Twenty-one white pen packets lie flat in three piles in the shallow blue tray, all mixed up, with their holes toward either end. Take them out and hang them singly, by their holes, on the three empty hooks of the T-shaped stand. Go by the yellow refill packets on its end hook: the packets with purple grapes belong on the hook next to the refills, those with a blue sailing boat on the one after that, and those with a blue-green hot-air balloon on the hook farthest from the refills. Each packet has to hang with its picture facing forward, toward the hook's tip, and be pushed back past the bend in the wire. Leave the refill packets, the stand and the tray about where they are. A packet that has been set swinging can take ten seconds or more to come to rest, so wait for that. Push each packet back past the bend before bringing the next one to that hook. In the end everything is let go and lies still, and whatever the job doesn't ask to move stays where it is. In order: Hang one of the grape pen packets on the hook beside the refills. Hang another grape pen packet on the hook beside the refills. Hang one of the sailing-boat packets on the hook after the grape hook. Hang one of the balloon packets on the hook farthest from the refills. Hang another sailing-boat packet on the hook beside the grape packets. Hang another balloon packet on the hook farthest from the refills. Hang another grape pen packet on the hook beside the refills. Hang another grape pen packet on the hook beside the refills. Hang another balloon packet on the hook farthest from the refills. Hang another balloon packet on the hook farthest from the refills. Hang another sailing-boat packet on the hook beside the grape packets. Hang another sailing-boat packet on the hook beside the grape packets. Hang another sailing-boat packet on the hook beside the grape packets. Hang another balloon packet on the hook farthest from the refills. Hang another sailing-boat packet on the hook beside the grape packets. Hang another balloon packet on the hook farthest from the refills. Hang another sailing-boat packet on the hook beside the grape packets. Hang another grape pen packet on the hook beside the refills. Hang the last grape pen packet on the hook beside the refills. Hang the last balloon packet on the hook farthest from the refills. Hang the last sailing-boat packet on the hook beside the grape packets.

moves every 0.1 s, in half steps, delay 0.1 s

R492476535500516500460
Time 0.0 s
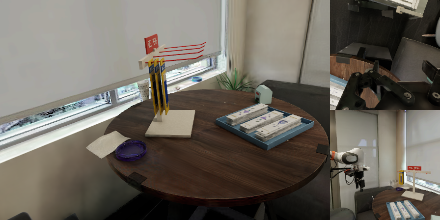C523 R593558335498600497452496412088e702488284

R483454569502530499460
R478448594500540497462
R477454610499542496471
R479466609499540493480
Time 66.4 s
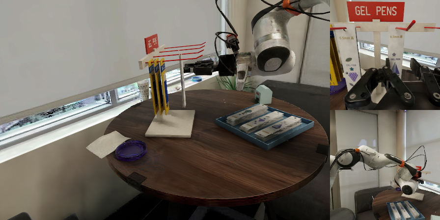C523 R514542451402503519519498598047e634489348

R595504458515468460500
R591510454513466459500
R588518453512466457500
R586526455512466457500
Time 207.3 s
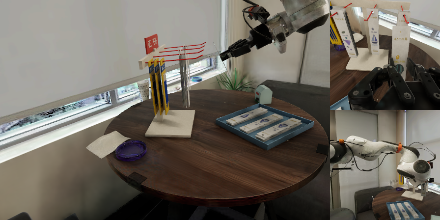C523 R549537462410542512512498599032e646483344

R485502520499510508490
R484504515499508508490
R483504514499508508490
R481506515499508508490
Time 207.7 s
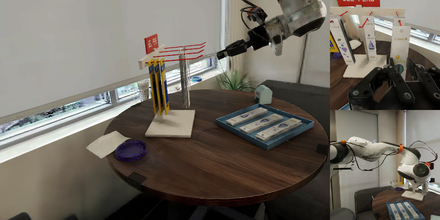C523 R546536464408536514515500599032e645484345

R487508513500506503490
R492510512
R497510510
R499508508
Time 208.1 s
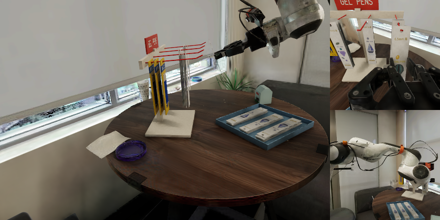C523 R544536464407534515516501599032e644484346

R501510507
R501510507
R499508506
R500506503
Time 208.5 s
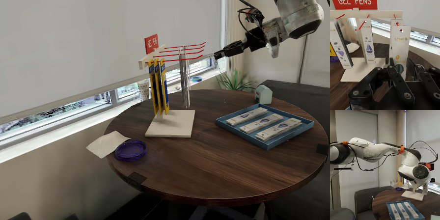C523 R544537465407534516517501598032e644485346

hold
hold
hold
hold
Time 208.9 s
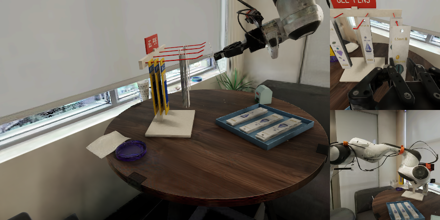C523 R544537466408534517518501598032e644485347

R493500501
R487500503
R487500503
R490500503
R492500503
R495500504
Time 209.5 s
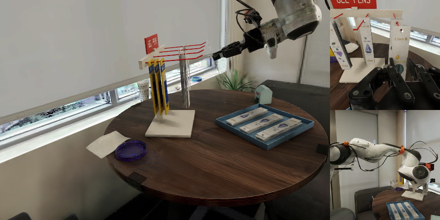C523 R543537466407534517518500598032e644485347

hold
hold
hold
hold
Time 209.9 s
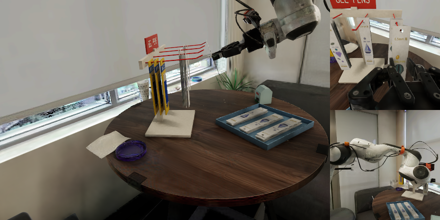C523 R542537466407534517518500598032e643485347

R499500498
hold
R499500498
R497500500
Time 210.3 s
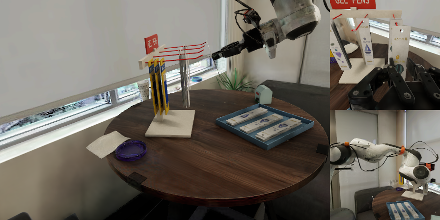C523 R542537466407534517518501598032e643485347

hold
R497500500
hold
R496502501
R496502501
R494502502
R492504503
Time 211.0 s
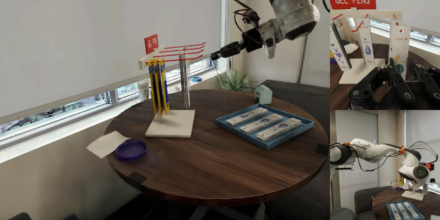C523 R541537466408534517518501598032e643486347

R492504503
R492504503
R494502502
R495502504
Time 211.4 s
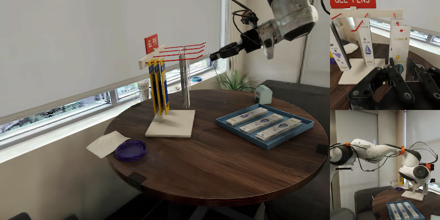C523 R540538466408534517518501598032e642486348

hold
hold
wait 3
R494502502501500504490
R487504503
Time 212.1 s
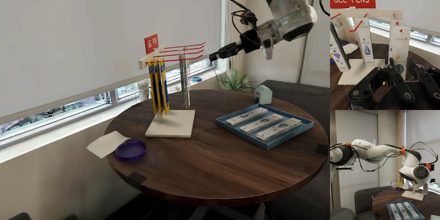C523 R540538466408534517518501598032e642486348

R475510504504500515490
R464512506507500522490
R451514508510500533490
R443510509513498538490
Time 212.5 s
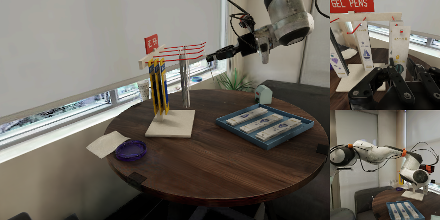C523 R536539467405527519520503598032e640488350

R456504509512496531490
R463500509511494530490
R469496509510494525490
R472496507509494524490
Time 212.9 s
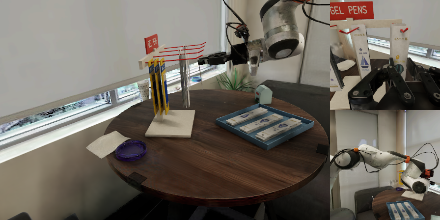C523 R528541468403511520521503598032e637492354

R474496505509496521490
R482496504510496515490
R487496503509496511490
R488496502508496507490
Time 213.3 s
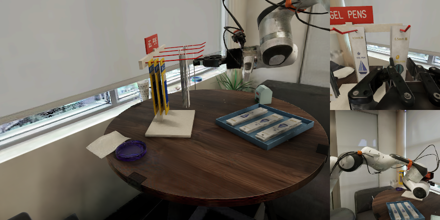C523 R524541470402502520521503598032e635494357

R486496501507496505490
R486496501505496503490
R486496501505496503490
R491496502505496503490
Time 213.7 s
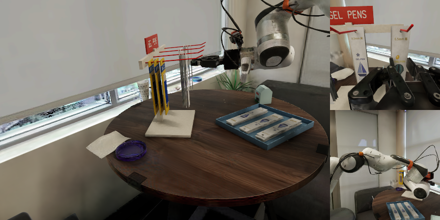C523 R522541470402501520520503598032e634496358

R496496501505496503490
R500496500
R502496499
R503496498
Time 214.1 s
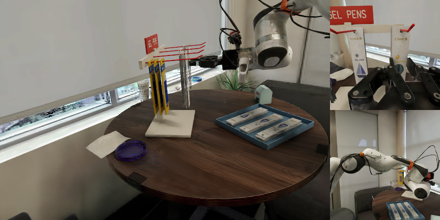C523 R521541470402501520520502598032e633497359

R503496498
R503496498
R503496498
R502496499
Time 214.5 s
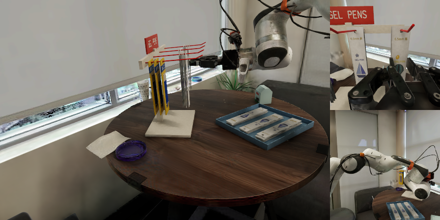C523 R521541470402500519519502598032e634497359

hold
hold
hold
hold
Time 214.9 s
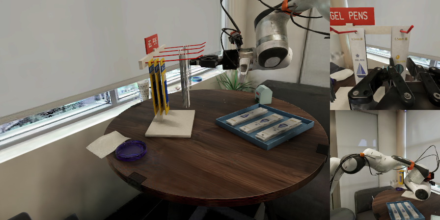C523 R521540470402499518518501598032e634497359

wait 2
R502502499499500498515
R502502499499500498515
R531502494499500498515
R560502488499500498509
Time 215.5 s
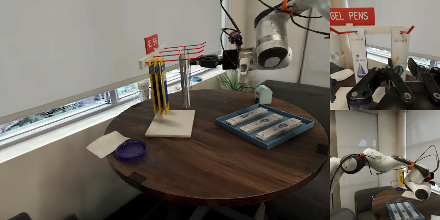C523 R521540470402499518518501598042e634497359

R578506479506492485500
R588510466513482472500
R585512453517476461500
R582512445516474456500
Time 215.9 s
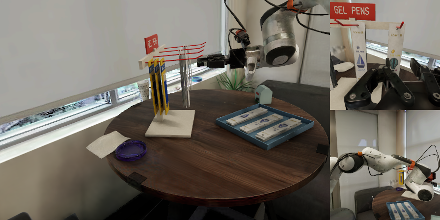C523 R529542471401505514513494599047e637495359

R575518440515474455500
R571524439514474453500
R570530440514474453500
R568532441514474453500
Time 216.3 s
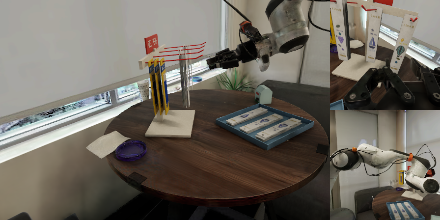C523 R539545465404526502497482598047e641492356

R568532441514474453500
R565532441516474452500
R564532442516474452500
R561532444517474454500
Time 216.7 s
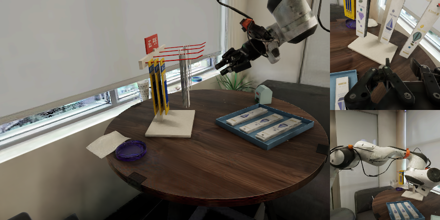C523 R547550459413548491477475594047e643489354

R559532446517476454500
R560534447517476454500
R559534448518476452500
R559534448518476452500
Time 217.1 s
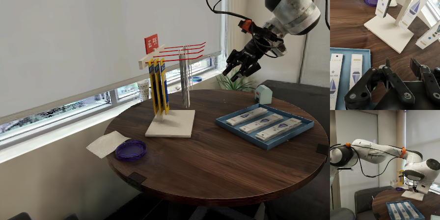C523 R555557453428568486457473586047e643488351

R559536448520476454500
R559538448518476455500
R559540448518476455500
R558542451520476454500
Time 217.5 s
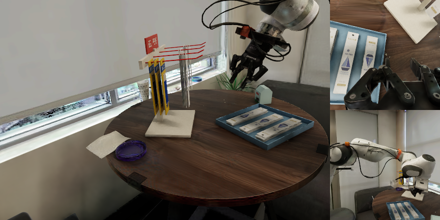C523 R562563448449584485439476576047e642486348

R554544455521476455500
R551544457522476454500
R543548464524476456500
R536548471526478459500
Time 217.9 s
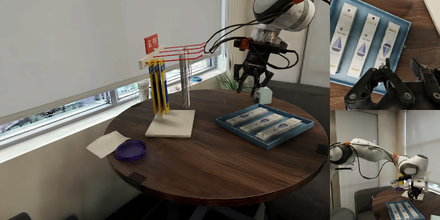C523 R568572442473595486423487563047e641485345

R526534482520484471500
R521528488520484471500
R519524495520484471500
R514516499520488477500
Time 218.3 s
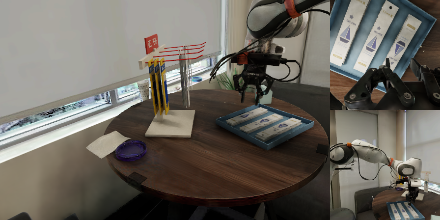C523 R572579439492599492415497552047e638485344

R507510502517446489500
R504502505513404497500
R506498508508374501500
R506496508507398502500
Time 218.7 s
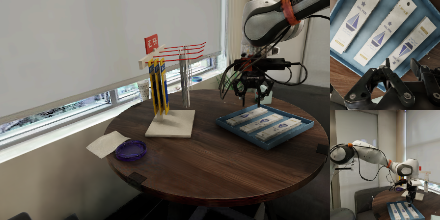C523 R572580438500600496403501525047e637485343

R503496508507388502500
R502496506508372504500
R499494506508358504500
R501494507508390504500
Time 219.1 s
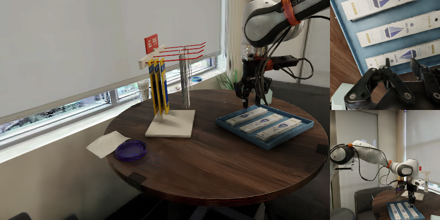C523 R573581438501600496406499466047e638485343

R502492506508386504500
R502492506508372504500
R501490507508358504500
R501490507508390504500
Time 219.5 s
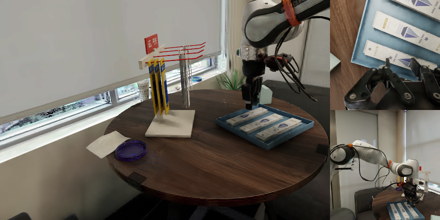C523 R573581438501600496444498417047e639485344

R501490507508386504500
R501488507508372504500
R501488507508358504500
R501488507508392504500
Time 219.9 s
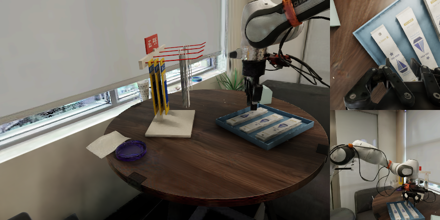C523 R573582438501600497503497400047e639485345

R501496507508428504500
R501502507508456504500
R501508507508470504500
R501514507507476502500
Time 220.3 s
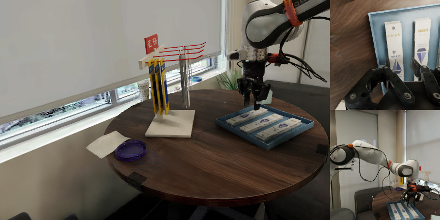C523 R573582438501600497540497408047e640485345

R501516507507480502500
R499518508508480501500
R499516508510484503500
R499510508510488503500
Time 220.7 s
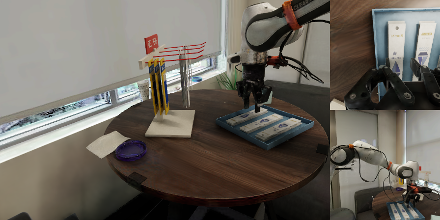C523 R573585438501600497548496412047e640486346

R499504508508492504500
R499498508508494504500
R499496508508496504500
R499496508507496502500
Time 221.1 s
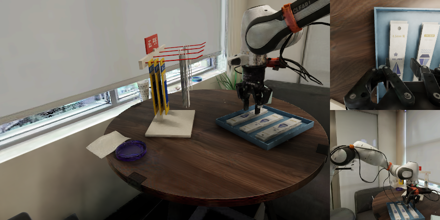C523 R573586438501600497551497414047e640486346

R498496507507496502500
R501496504507498502500
R501496502
R505496496
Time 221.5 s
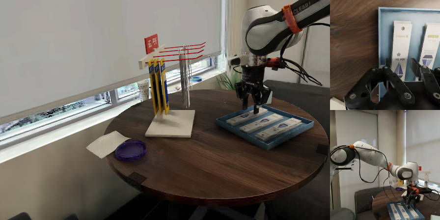C523 R572586439500600499552500415047e640486346

R506494495
R505494496
R503496498
hold
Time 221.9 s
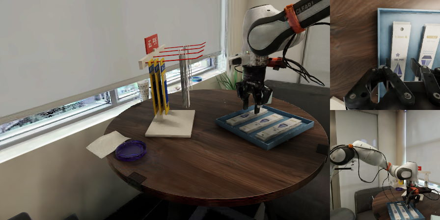C523 R573586439500600500552501415047e640485345

hold
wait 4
R500506503
R501512504500504500500
R502518506500508500500
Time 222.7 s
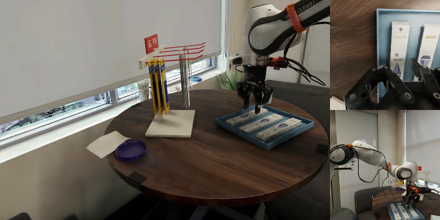C523 R573586439499600501552501415047e641485345

R501518504500508500500
R499514506500506500500
R498510504
R497508505
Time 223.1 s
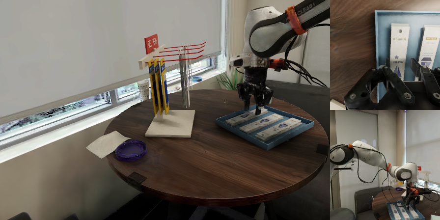C523 R574587439499600501551501414047e641485345

R495506504
R495506504
R495506504
R495504504
R497502502
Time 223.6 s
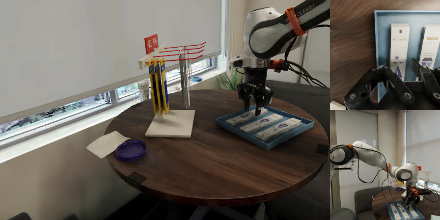C523 R574588439499600501550501413047e641485345

R497500502
R497498502
R497498502
R497498502
R497498502
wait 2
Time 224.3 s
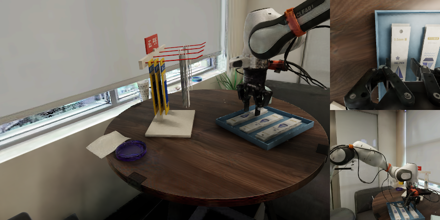C523 R574588439499600501549501413047e640485345

hold
hold
hold
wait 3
R502498499500502500460
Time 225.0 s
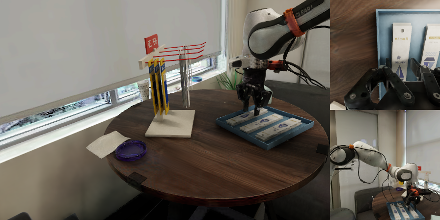C523 R573588439499600501550501413047e640485346

R502500499500502500460
R502500499500500500460
R502500499500500500465
R502500499500500500468
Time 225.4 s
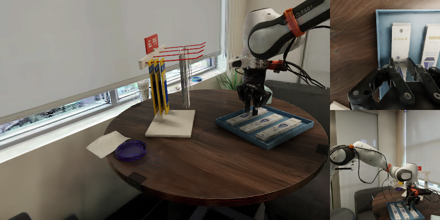C523 R573588439499600501549501413032e640485346

R502500499500500500468
R502470499500500500468
R502438499
R503418498497516500490
R505408493497532500490
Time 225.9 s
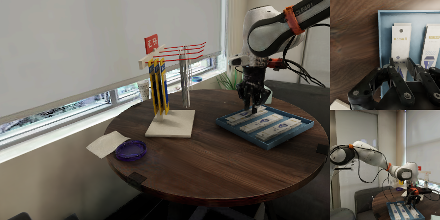C523 R573585440499600501548502412032e640485345

R505432491497576500490
R504460489497612500490
R503484488496634501490
R503496488496604501490
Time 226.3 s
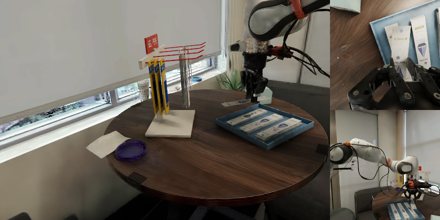C523 R573575441499600502512502401032e641484343

R503498488496612501490
R503498488494626502490
R503500488494640502490
R500500487494608502490
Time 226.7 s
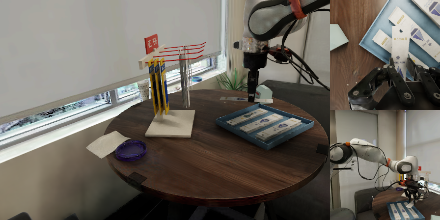C523 R573575441500600502453502412032e641484343

R500500487495614504490
R500500487495628504490
R500500487495640504490
R500502487494608502490
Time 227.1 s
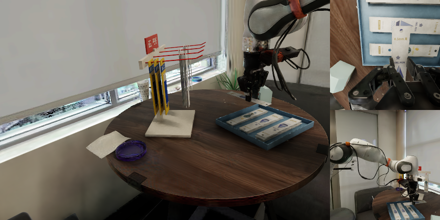C523 R573575441500600502410501456032e640484342

R500502487494614502490
R500502487494626502490
R503504488494640502490
R502504486494608502490
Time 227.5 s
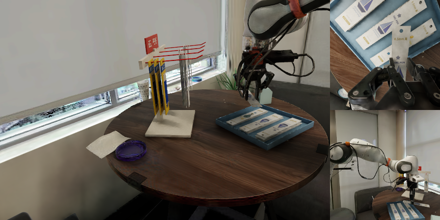C523 R573574441500600502401499517032e640484342

R502506486494614502490
R502506486494626502490
R498484484487606516490
R492462483484576531490
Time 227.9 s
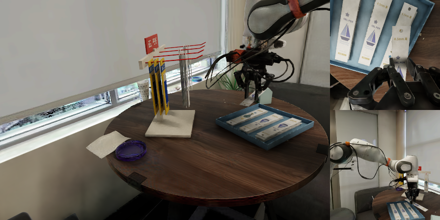C523 R573574441499600502428498570032e640484341

R486442486482550542490
R484426490484538548490
R479422489487532551490
R474426487487530551490
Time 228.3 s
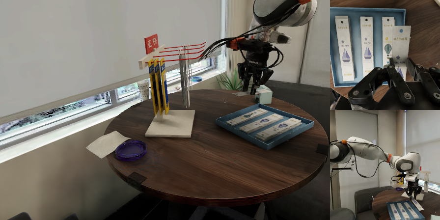C523 R570566441480598497452493588032e642482340

R469434486487530551490
R466438486488530550490
R462442487490530551490
R462444487490530551490
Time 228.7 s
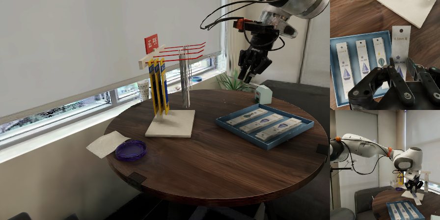C523 R564555442456590496468489594032e647480338

R459446487488528550490
R459446487488528550490
R456450489490528551490
R453452492491528550490
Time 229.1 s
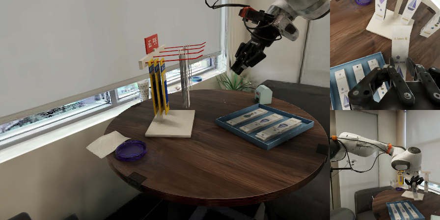C523 R556546443434575499486489598032e650479335

R453460492492526547490
R457468491492522542490
R464476490495518535490
R471484490496518531490
